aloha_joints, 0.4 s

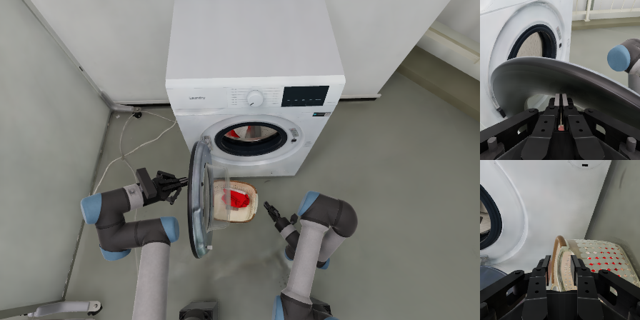R joints -201 -5 118 -277 -37 76, 530 -100 171, 83 54 -17, -14 -10 -98, 25. L joints -173 -95 113 -143 -143 50, 506 244 671, 42 -76 -50, -87 -49 0, 1. Camera 224 58 1468, 41 -1 -91, -4 -100 0
[-3.027, -1.655, 1.978, -2.487, -2.494, 0.864, 0.01, -3.513, -0.087, 2.066, -4.829, -0.645, 1.332, 0.30]

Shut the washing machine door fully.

[-3.114, -1.696, 2.040, -2.652, -2.399, 0.679, 0.00, -3.513, -0.087, 2.066, -4.829, -0.645, 1.332, 0.30]
